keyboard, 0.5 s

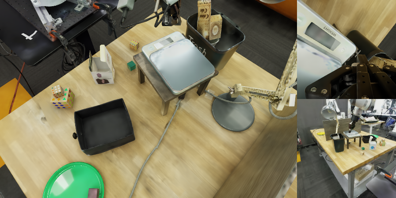R 88 405 474, 33 92 22, 23 -30 93, 0. Camera 618, 0 89 45, 100 0 0

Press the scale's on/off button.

> r1
